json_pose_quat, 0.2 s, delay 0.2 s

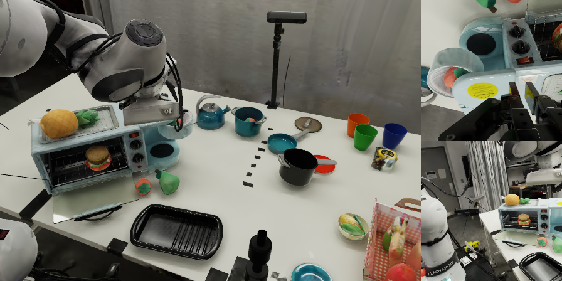R 515 -117 285, 45 28 -85, -46 88 5, 15. Camera -211 -453 783, 78 16 -60, 20 -98 0
{"arm": {"position": [0.515, -0.117, 0.285], "rotation": [0.260, -0.223, 0.935, 0.089], "gripper": 0.015}}

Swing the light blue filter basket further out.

{"arm": {"position": [0.531, -0.128, 0.275], "rotation": [0.291, -0.261, 0.916, 0.093], "gripper": 0.000}}
